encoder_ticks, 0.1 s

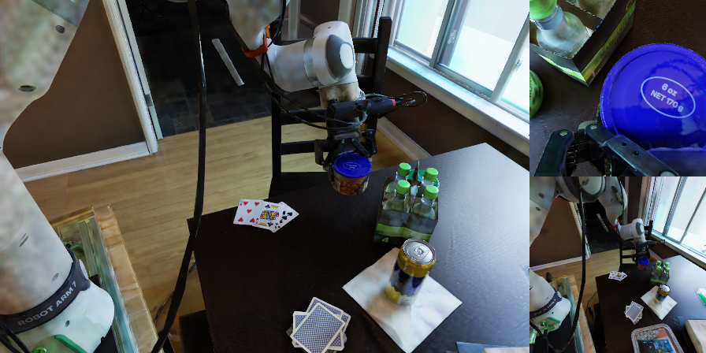R joints 13 45 -3 -92 -29 121 -42, 632 20 93, -12 -48 -87, -95 30 -3, 84. Camera 149 -400 623, 38 66 -65, 85 -53 -3
2193,2556,2019,996,1716,3422,1572,84

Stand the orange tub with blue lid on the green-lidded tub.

2198,2581,2033,1093,1720,3352,1501,70
